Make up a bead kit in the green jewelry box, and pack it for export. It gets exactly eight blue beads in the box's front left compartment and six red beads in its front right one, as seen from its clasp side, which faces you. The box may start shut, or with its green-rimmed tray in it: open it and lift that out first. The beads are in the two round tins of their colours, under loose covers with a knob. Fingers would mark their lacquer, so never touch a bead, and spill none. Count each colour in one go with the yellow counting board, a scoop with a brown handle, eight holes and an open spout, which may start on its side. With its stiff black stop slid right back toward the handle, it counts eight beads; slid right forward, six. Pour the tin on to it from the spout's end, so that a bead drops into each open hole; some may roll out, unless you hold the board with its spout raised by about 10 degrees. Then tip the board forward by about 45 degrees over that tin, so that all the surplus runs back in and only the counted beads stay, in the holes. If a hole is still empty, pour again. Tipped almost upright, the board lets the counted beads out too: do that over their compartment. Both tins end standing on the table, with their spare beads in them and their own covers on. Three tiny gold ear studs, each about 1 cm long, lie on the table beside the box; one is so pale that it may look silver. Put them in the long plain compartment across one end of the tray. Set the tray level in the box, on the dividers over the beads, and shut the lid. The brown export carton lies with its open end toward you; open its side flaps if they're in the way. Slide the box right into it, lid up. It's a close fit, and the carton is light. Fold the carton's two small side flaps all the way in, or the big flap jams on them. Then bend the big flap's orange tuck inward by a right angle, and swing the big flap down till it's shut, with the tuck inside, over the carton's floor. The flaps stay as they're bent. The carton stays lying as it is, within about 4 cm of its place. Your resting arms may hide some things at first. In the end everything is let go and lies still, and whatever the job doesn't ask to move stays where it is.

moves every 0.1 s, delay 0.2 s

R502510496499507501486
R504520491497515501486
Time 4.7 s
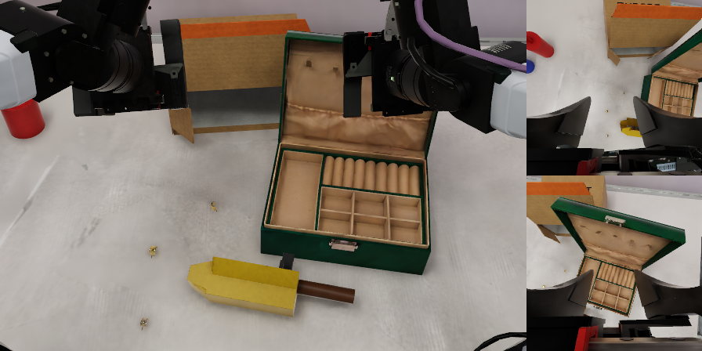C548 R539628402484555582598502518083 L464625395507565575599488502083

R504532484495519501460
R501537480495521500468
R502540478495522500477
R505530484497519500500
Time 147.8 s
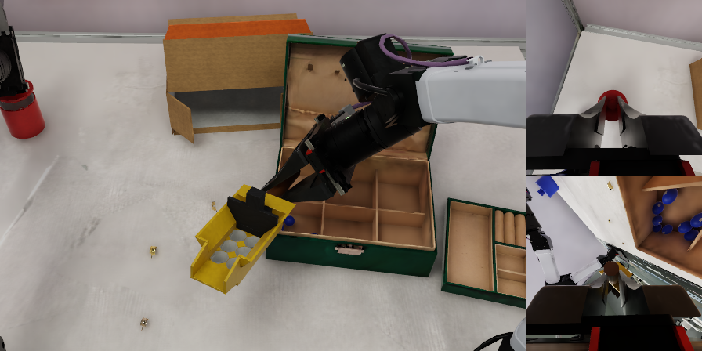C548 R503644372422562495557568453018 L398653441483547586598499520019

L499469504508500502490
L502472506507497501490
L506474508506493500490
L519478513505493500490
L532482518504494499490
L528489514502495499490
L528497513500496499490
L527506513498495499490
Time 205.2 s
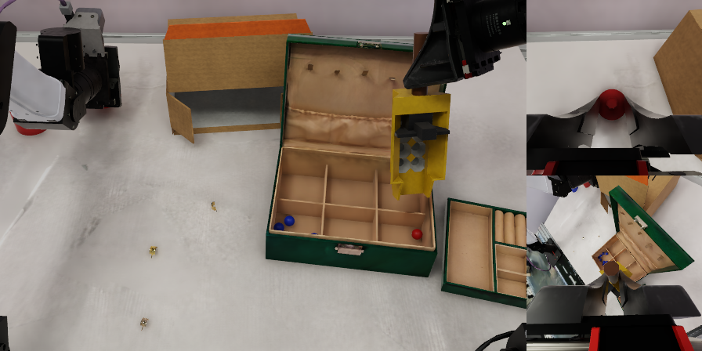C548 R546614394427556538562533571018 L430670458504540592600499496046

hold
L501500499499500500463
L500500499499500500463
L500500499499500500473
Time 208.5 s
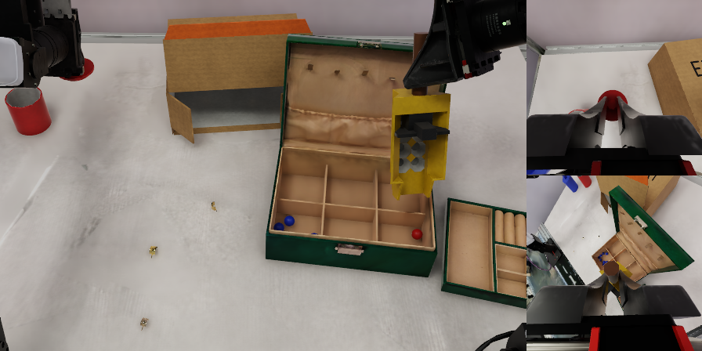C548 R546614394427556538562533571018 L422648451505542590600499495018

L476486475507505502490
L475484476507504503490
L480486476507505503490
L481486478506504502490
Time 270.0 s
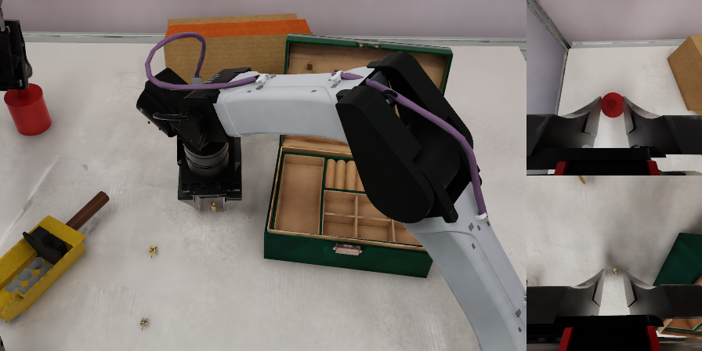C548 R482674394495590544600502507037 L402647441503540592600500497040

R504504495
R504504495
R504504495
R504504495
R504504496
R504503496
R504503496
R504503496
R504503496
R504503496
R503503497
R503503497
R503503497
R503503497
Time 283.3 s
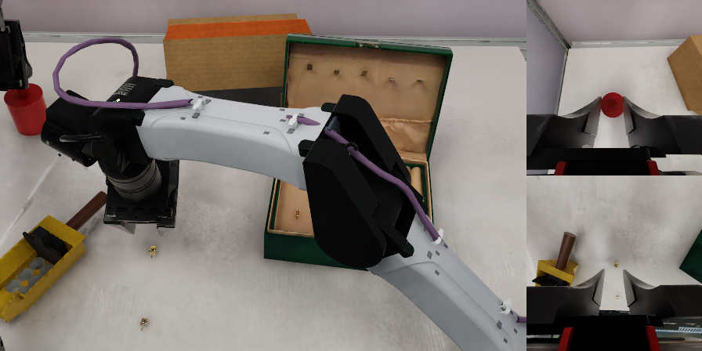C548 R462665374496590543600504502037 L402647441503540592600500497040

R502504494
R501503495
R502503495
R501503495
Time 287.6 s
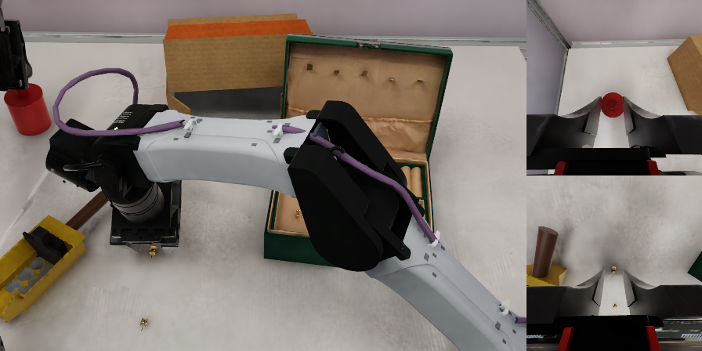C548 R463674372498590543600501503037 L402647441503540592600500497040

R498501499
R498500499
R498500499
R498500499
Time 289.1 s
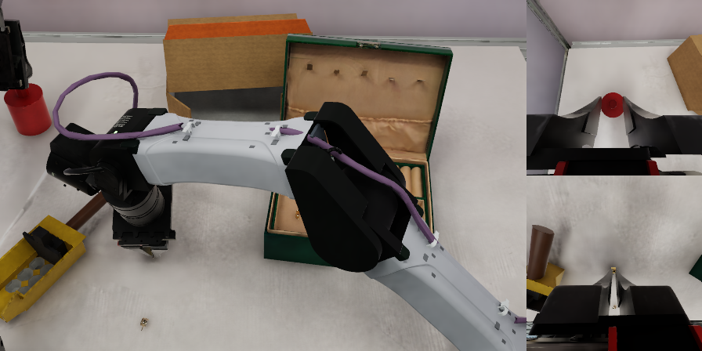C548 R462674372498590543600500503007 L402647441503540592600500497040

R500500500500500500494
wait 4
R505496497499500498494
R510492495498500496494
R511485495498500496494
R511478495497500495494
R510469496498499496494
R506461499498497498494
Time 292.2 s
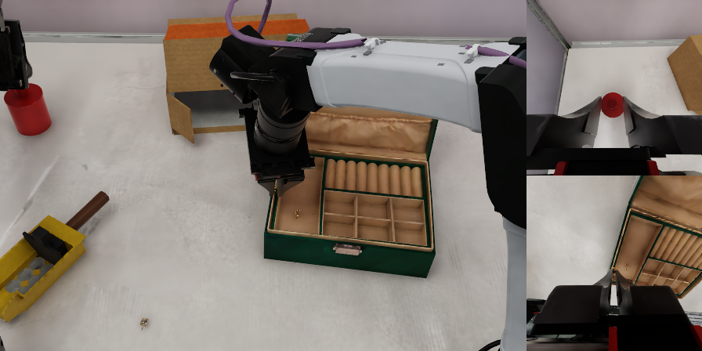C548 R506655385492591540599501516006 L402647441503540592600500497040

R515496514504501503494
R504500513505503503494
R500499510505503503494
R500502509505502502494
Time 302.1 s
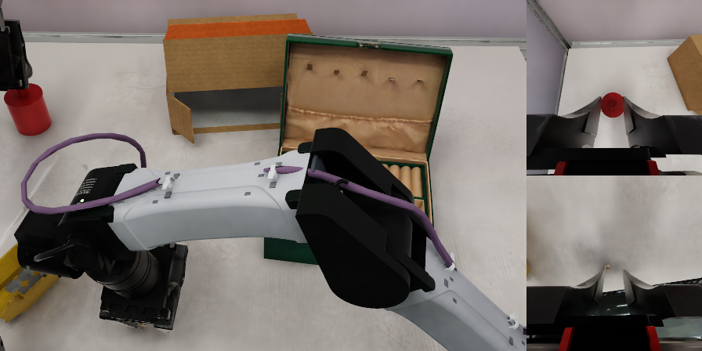C548 R466673343508593535599497487037 L402647441503540592600500497040

R483500505504501508500
R484503504504501507500
R489503503503501505500
R494505502503501503500
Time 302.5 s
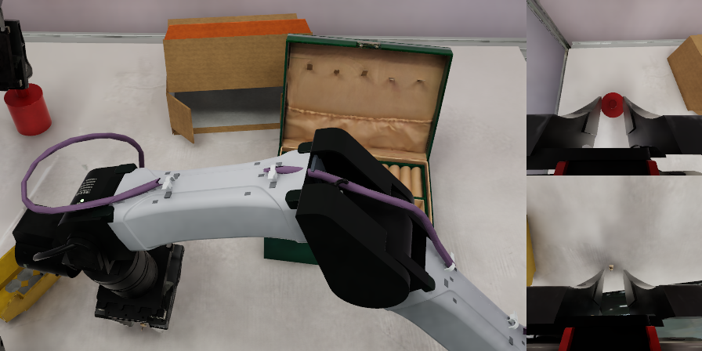C548 R463673343504593536599501487037 L402647441503540592600500497040

R497507502
R501506501502501500500
R503503501502501499500
R503501500502501498500
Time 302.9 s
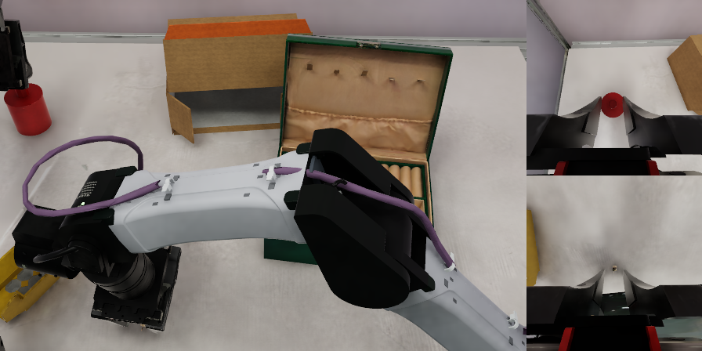C548 R463674343503593536599502487037 L402647441503540592600500497040

R503501501
R502501501
R502500501
R502500501
R502500501
R502500501
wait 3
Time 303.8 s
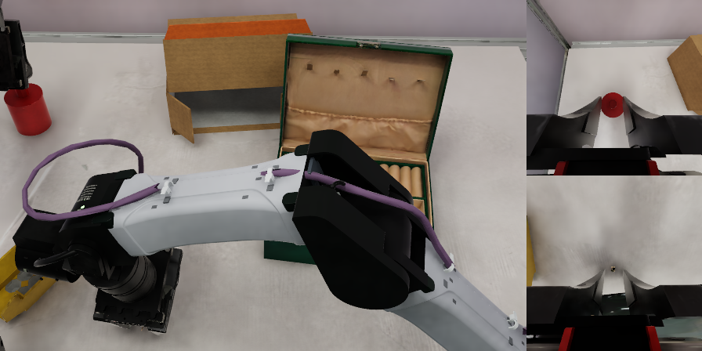C548 R463674343504593537599501487037 L402647441503540592600500497040

hold
hold
R500500501500500500463
R500500501500500501463
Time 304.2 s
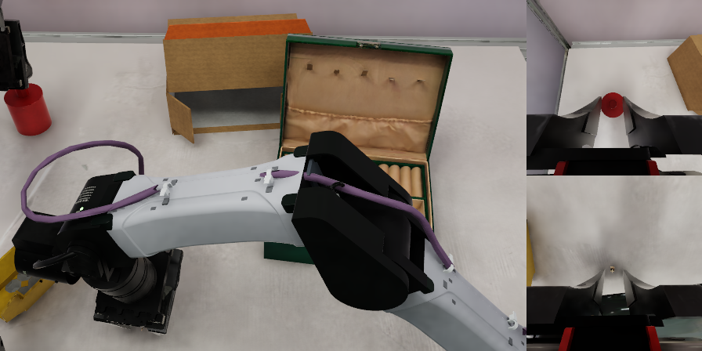C548 R464674343505593537599501486037 L402647441503540592600500497040

R498500501500500501476
R497500501500500502495
R497500501500500502495
R497500501500500502495
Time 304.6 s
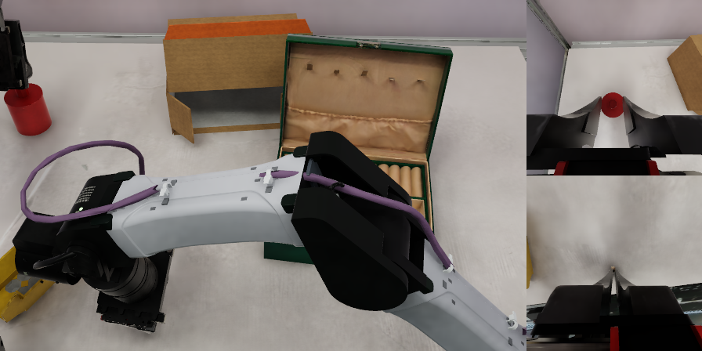C548 R464674343506593538599500486005 L402647441503540592600500497040

R497500501
R498500501
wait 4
R504495499499499499495
R508490497499499496495
R509483497499499496495
R510475497499499496495
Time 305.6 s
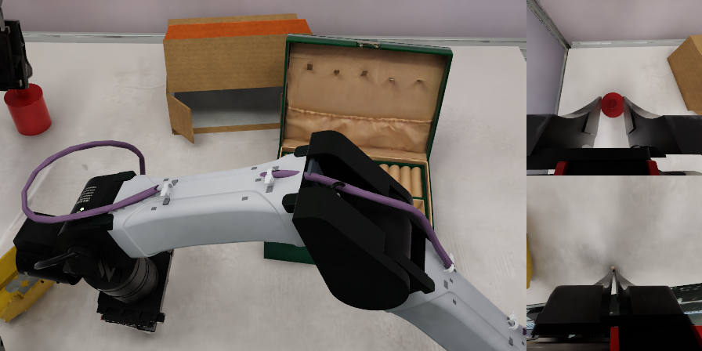C548 R464674343505593538599500486005 L402647441503540592600500497040

R510468502501498496495
R508460507503496496495
R506454522507494502495
R507451535511492506495
R519452542511492506495
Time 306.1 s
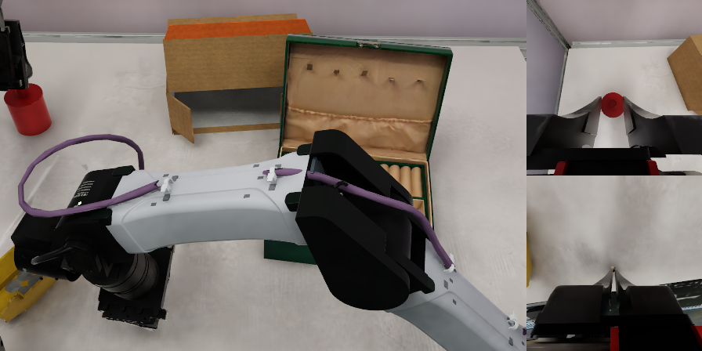C548 R465672343507592538599498487005 L402647441503540592600500497040

R526453547512494505495
R528456545511494504495
R520466533509495502495
R521471529508494501495
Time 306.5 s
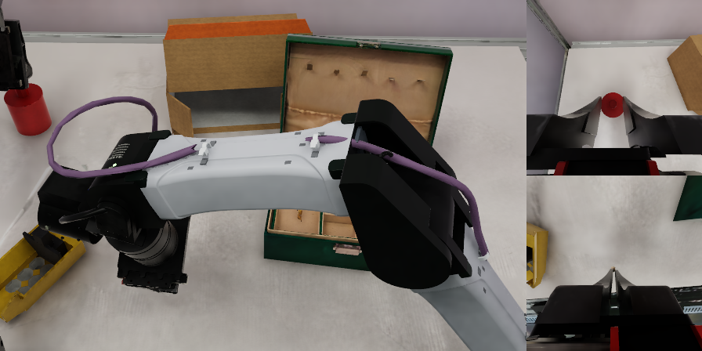C548 R473662354502589546600502493005 L402647441503540592600500497040

R524473530508494500495
R532472534509494499495
R526470531508496501495
R524468533509495502495
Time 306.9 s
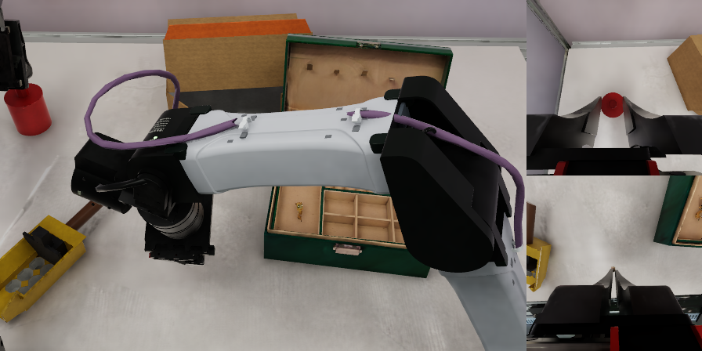C548 R480660361501587549600501497005 L402647441503540592600500497040

R524471532509494502495
R531474534509494501495
R524476529508495501495
R523475531507494503495
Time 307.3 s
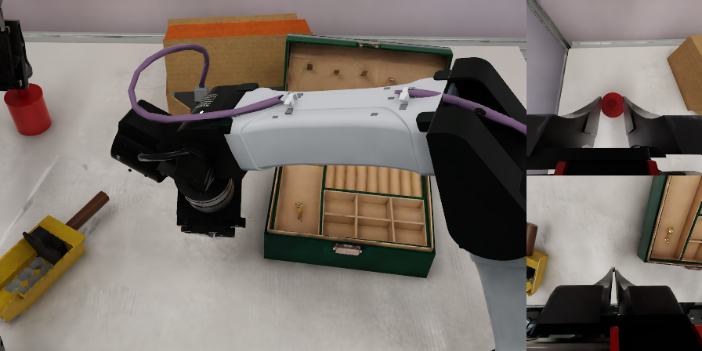C548 R488656369499585553600501501005 L402647441503540592600500497040

R522477532507492504495
R523480530506491504495
R526480533506492504495
R523479533507492505495
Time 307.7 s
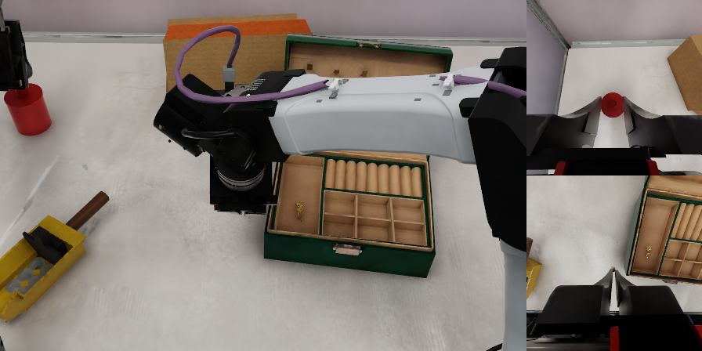C548 R496654377497582557600501503005 L402647441503540592600500497040

R523481533508491504495
R516482526506492504495
R516486526506494504495
R516490525506495505495
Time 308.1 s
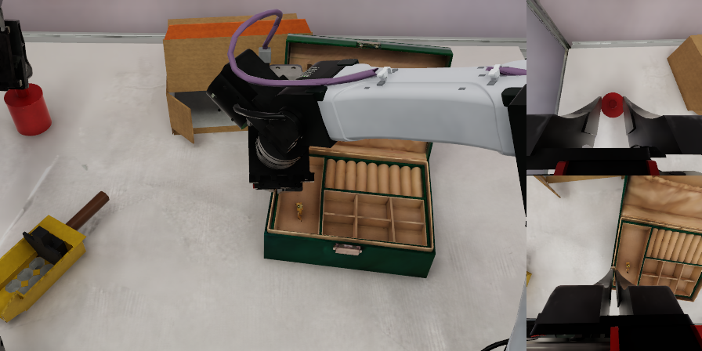C548 R507653386495579561600501506005 L402647441503540592600500497040

R514492520505496504496
R509498514504499504496
R499500509504502504496
R494499505503501504496
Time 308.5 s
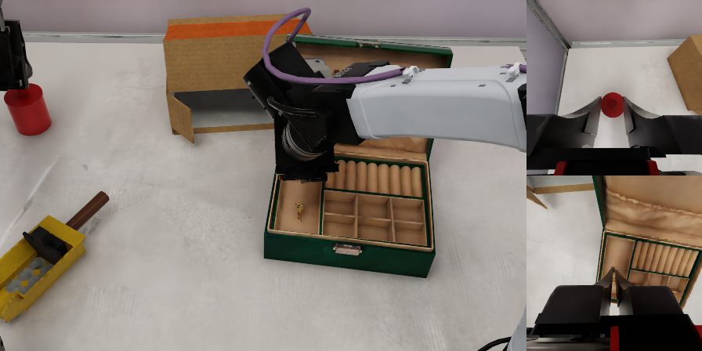C548 R515656392496578563600500507005 L402647441503540592600500497040

R494502504503501503496
R494505505503501503496
R495505504502501503496
R497507504
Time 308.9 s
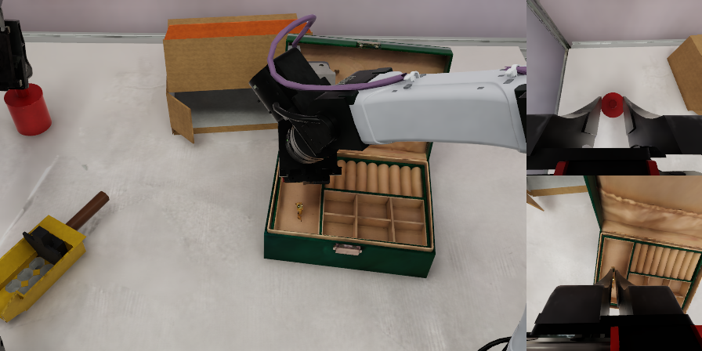C548 R515658393495577564600501507005 L402647441503540592600500497040

R496505505
R496505505
R496504504
R496503503501501501496
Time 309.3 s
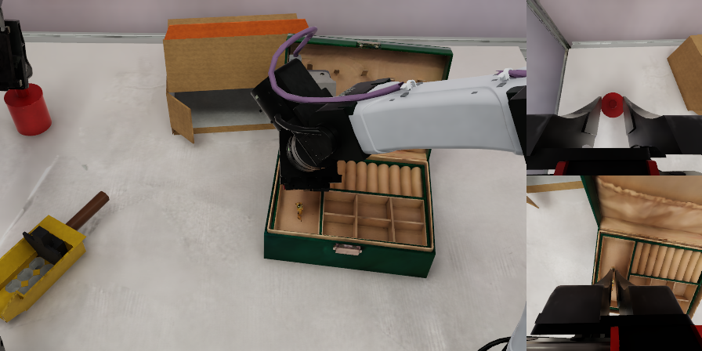C548 R515661392494577564600502507005 L402647441503540592600500497040

R496501503
R498500501499501500496
R501499500499501499496
R501498499
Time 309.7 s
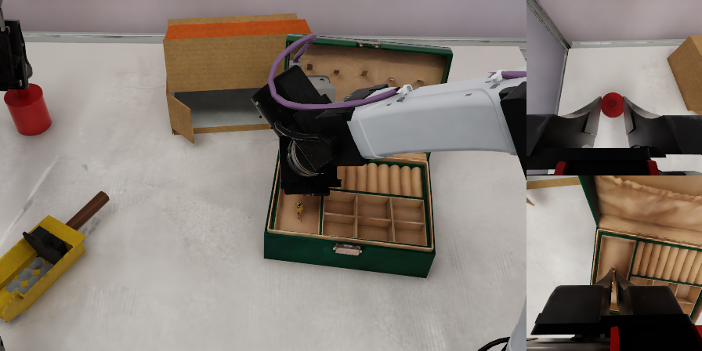C548 R515663392495577564600501507005 L402647441503540592600500497040

R501498500
R501497500
R501498500
R501498500
R501498500
R501497500499501499516
R500497501499501500516
R499496502500501500514
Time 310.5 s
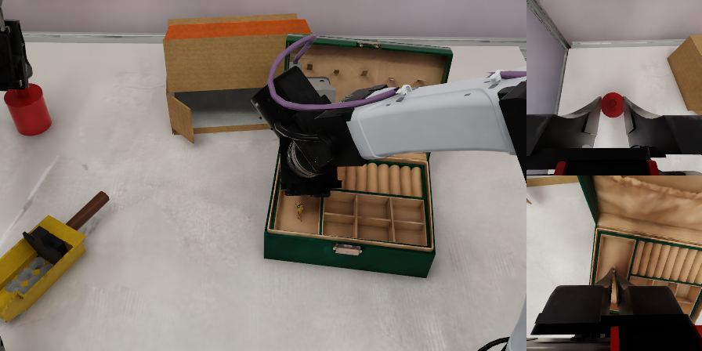C548 R516663392496578563600500507006 L402647441503540592600500497040

R497495503
R496494504
R496495504
R498497502
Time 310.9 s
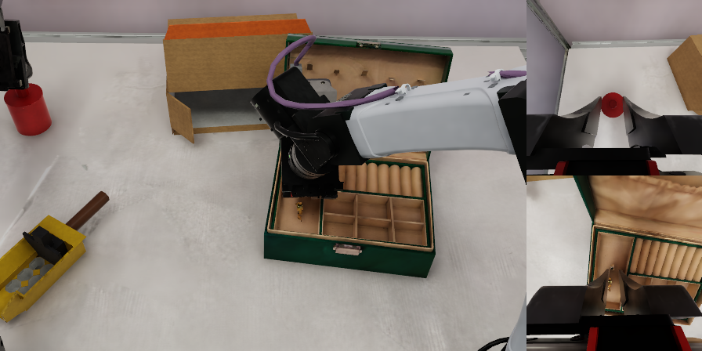C548 R516663391497578562600500506019 L402647441503540592600500497040

hold
hold
hold
hold
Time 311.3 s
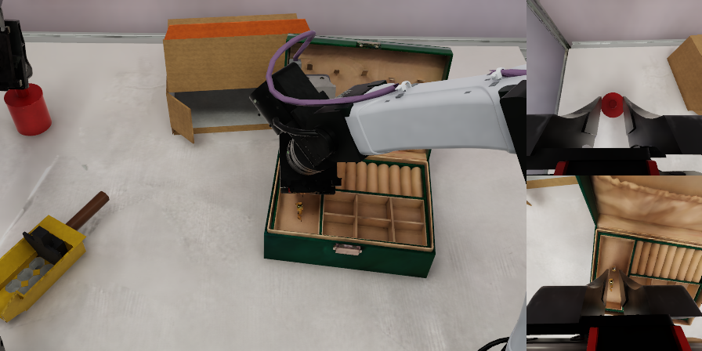C548 R516662392496578563600500506019 L402647441503540592600500497040

R503497496498500499500
R507493493497500497500
R507484492496500497500
R506474493497500498500
R506466494498499498500
R507462494498498499500
R511453495497498499505
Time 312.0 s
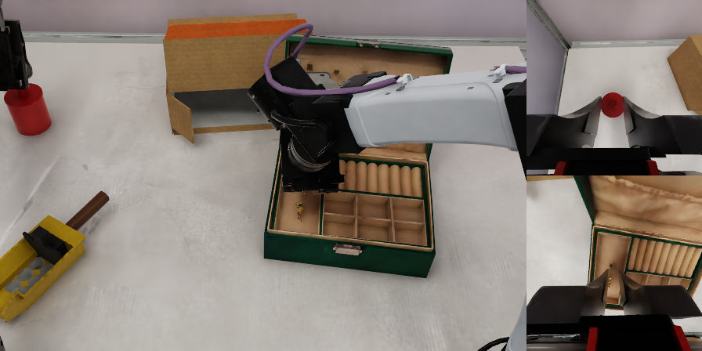C548 R517660391499580560600497505019 L402647441503540592600500497040

R513446497496497498505
R515439502495498498508
R519436505494498498505
R522438506494499498510
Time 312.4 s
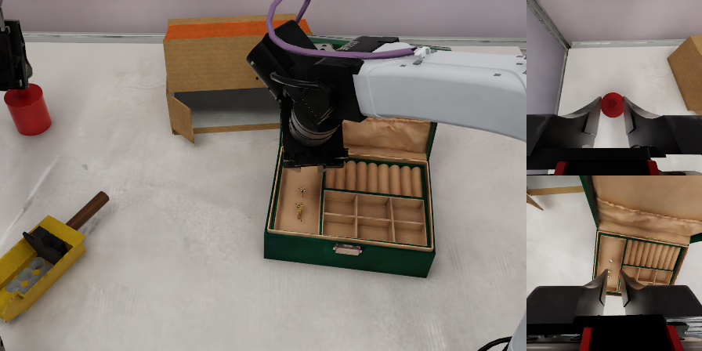C548 R517645392500580560600496505025 L402647441503540592600500497040

R522443506493499498507
R521455505492499497510
R520464506491499497506
R520472506491499496508
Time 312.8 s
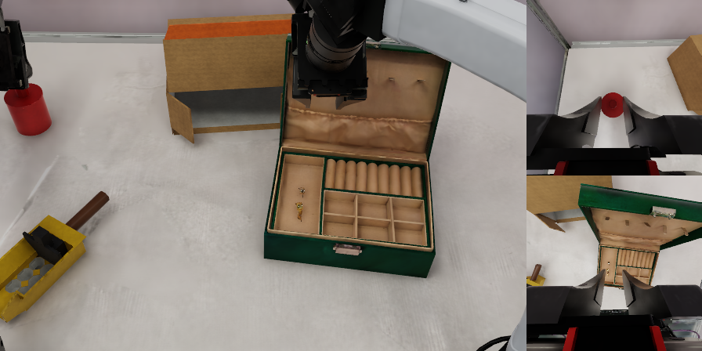C548 R521621399500578562600499501035 L402647441503540592600500497040

R520474506492499497505
R519477507493499498509
R518480508493499499506
R517486512494498499509
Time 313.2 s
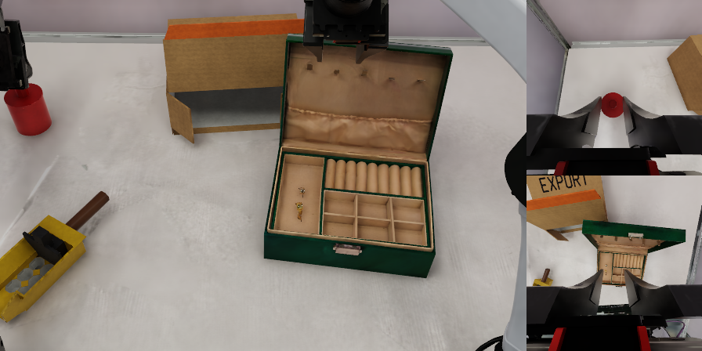C548 R525611405503579561600498498044 L402647441503540592600500497040

R516490516495498500505
R514499524498499501500
R511504531500499503500
R508507533502499504500
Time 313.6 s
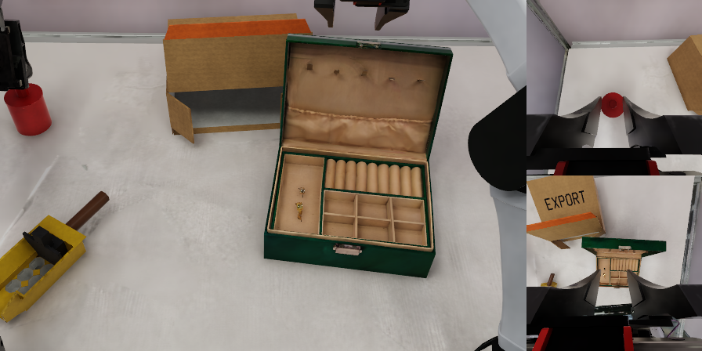C548 R530603413504579562600499494053 L402647441503540592600500497040

R503505531504498504500
R503505527505499504500
R503504523506499505500
R505507519505499504500
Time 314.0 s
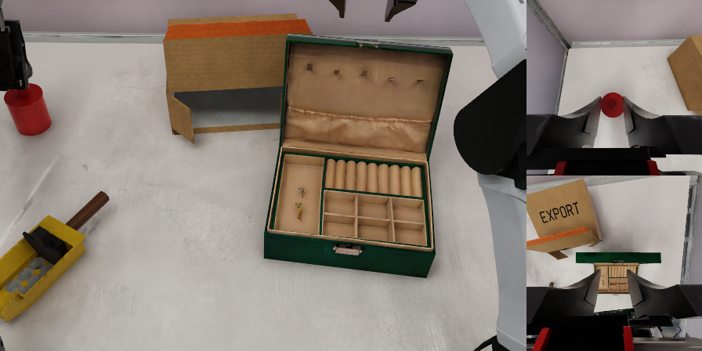C548 R534606421506578562600500491053 L402647441503540592600500497040

R505503513504499504500
R504492506505498504500
R502485501506498504500
R503489497503498503500
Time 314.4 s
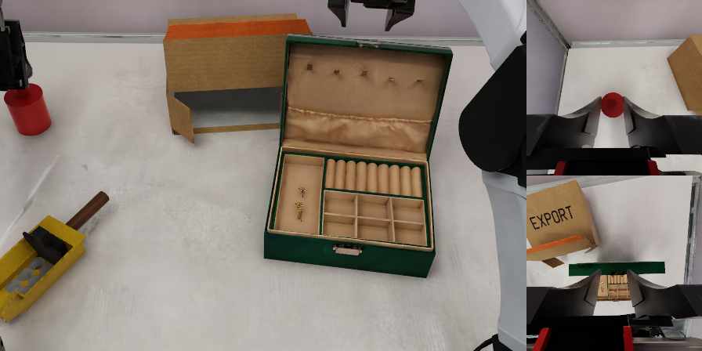C548 R536613425508579561599499488053 L402647441503540592600500497040

R504493496501499502500
R504496496
R506499495499500501500
R506499495
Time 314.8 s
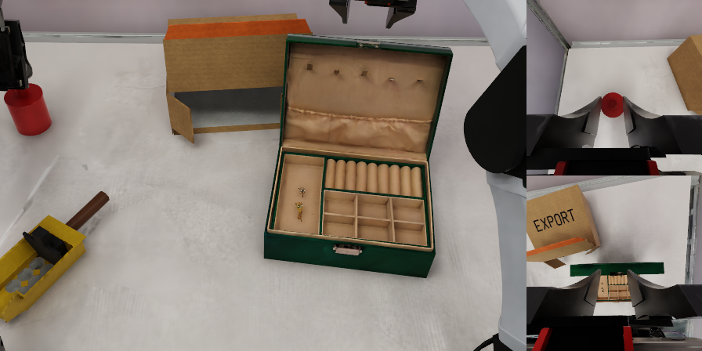C548 R536613425508578562599500488053 L402647441503540592600500497040

R505494497
R505494497
R504494497
R504494497
R504494497
R504494497
R502494497
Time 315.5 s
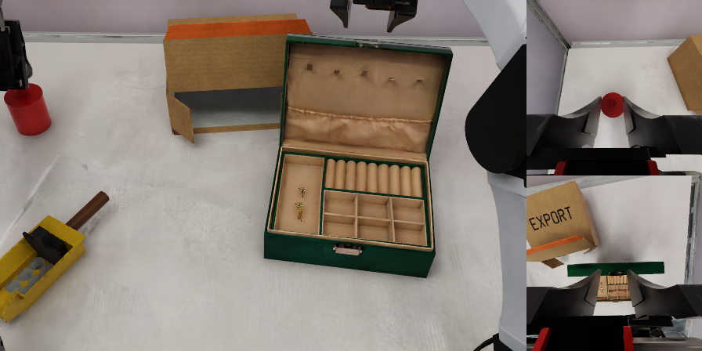C548 R537614425508579561599499487053 L402647441503540592600500497040

R500495497
R498498498
R498501499
R498502501
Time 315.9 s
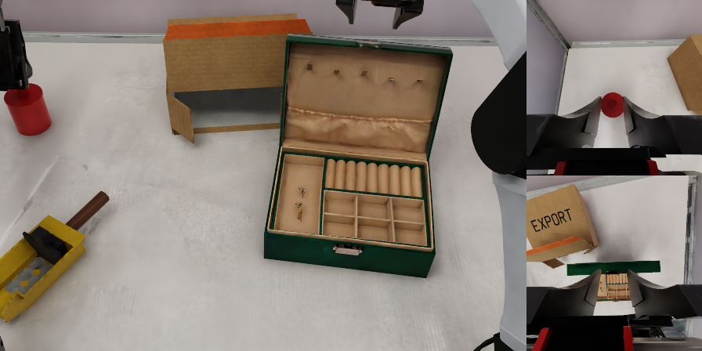C548 R538612424508579561599500487053 L402647441503540592600500497040

R498502502
R499502502
R499502502
R499501502
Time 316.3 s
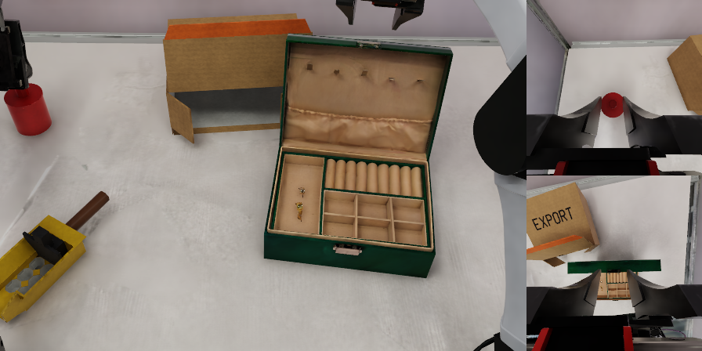C548 R538612423507579561599501487053 L402647441503540592600500497040

R499501502
R499501502
R499501502
R499501502
R497499506504501501500
R495497510507502502500
R495502507507503502500
R497505501506503502500
R499502496505502502500
R500497496505502502500
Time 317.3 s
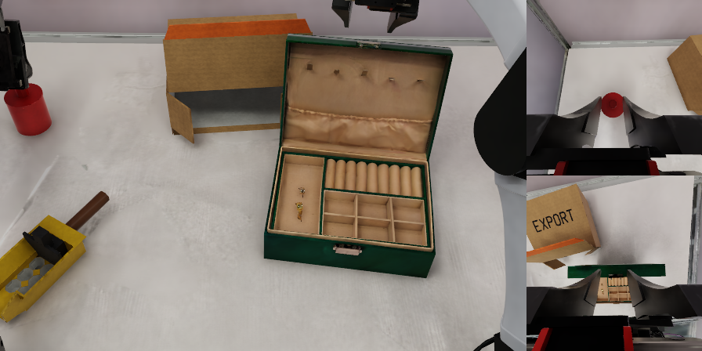C548 R537617425507579561599501488053 L402647441503540592600500497040

R499494497506502502500
R499497497504501501500
R499498496503501501500
R499497495502501500500
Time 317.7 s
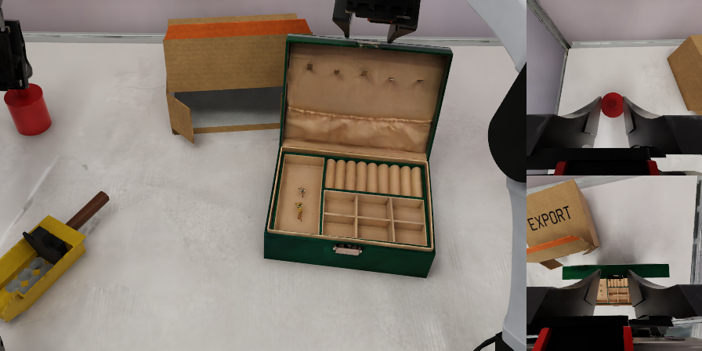C548 R538619424506578562599502488053 L402647441503540592600500497040

R500498493501501500500
R501500491499501499500
R502502489498501499500
R502502489497501498500
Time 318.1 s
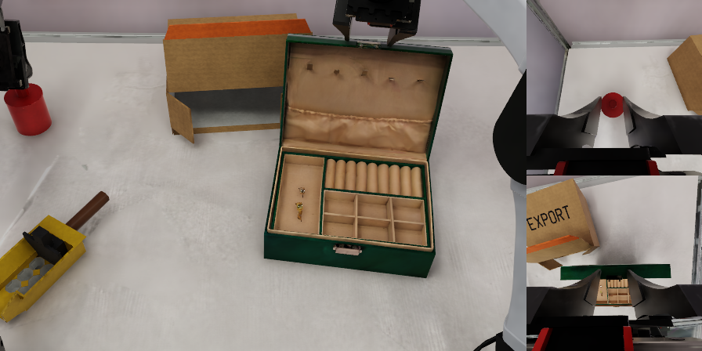C548 R538619424506577563599502488053 L402647441503540592600500497040

R502502490497501498500
R502502489497501498500
R502502489497501498500
R502502489497501498500
R502502489497501498500
R502502490497501498500
R502502490497501499500
R502502491
R502503494
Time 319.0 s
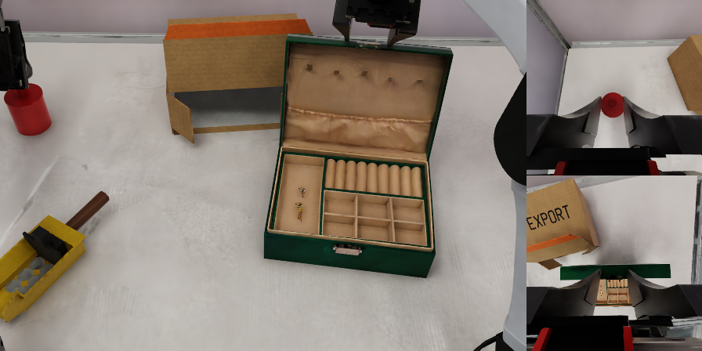C548 R538619423507578563599501488053 L402647441503540592600500497040

R503504497
R502504499
R502504499
R502504499
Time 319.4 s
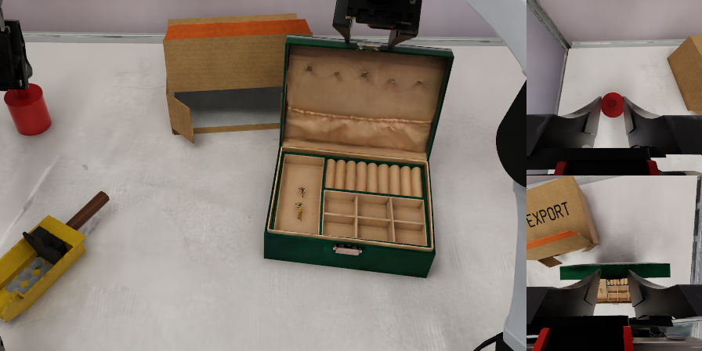C548 R538618422507578562599502487053 L402647441503540592600500497040

R502504500
R502504500
R501504500
R500504499
R500504500
R500503500
R500503500
R500503500
R500503500
R500503500
R500503500
R500503500
R500503500
R500503499
R499502499499499499460
R499502499499499499460
R498502499499499501460
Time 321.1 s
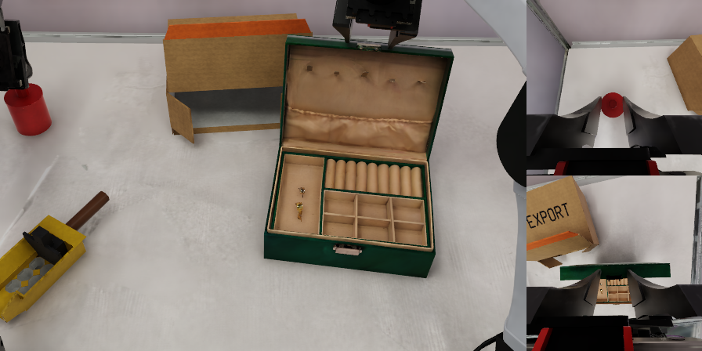C548 R538619422508577563599500486043 L402647441503540592600500497040

R499502499499499501467
R499502499499499500467
R497502498499499500467
R498502498
